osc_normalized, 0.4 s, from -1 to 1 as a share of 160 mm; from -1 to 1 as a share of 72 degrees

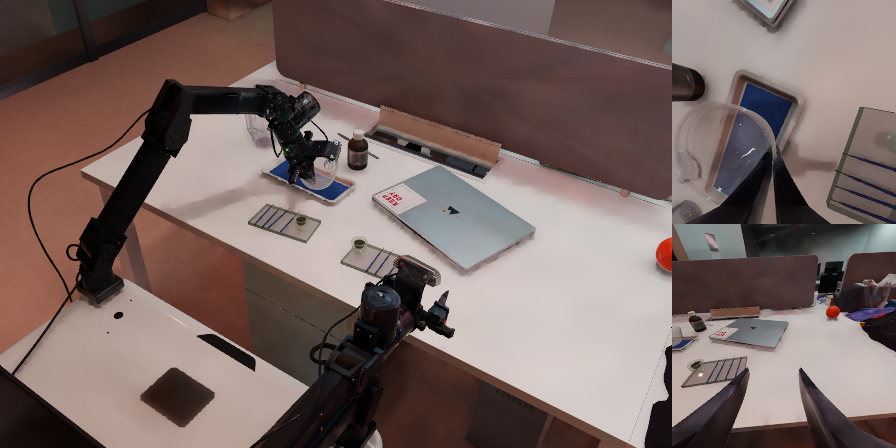R 245 -313 150, 99 -6 -11, -6 -100 -5, 55. L 511 136 52, 29 -22 -93, -92 -33 -20, 4. Camera -508 -617 940, 65 43 -63, 56 -83 0

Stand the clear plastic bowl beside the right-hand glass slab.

[0.000, 0.000, 0.000, 0.000, 0.000, 0.000, -0.27, -0.167, -0.167, 0.273, 0.005, 0.003, -0.046, 0.97]
